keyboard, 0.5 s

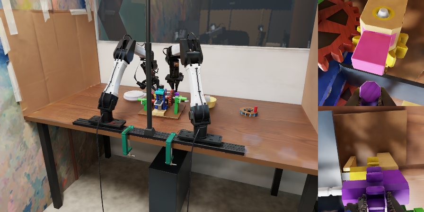R 99 436 1403, 5 99 16, 95 0 -32, 13. L -10 455 1446, 41 84 -36, 28 26 92, 14. Camera 575, 0 36 93, 100 0 0

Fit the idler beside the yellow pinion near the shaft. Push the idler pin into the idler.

R> x13 L> d4 s2 x14
